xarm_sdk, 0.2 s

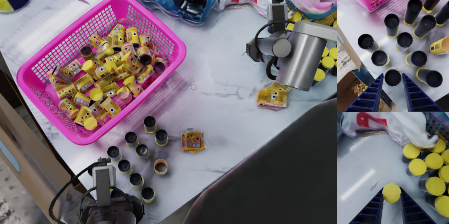R 371 -445 36, 47 -34 -82, -58 -81 0, 31. L 291 75 35, 43 -26 -86, -51 -86 0, 39. Camera 143 43 899, 26 -20 -94, -61 -79 0
right.set_servo_cartesian([370.5, -445.4, 35.5, 180.0, -35.3, -35.5])
right.set_gripper_position(253)
left.set_servo_cartesian([291.3, 75.4, 35.4, 179.7, -30.3, -30.4])
left.set_gripper_position(324)

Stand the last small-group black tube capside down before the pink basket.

right.set_servo_cartesian([369.6, -444.1, 34.5, 180.0, -35.2, -35.6])
right.set_gripper_position(155)
left.set_servo_cartesian([290.1, 75.1, 34.6, 179.6, -29.8, -30.3])
left.set_gripper_position(338)
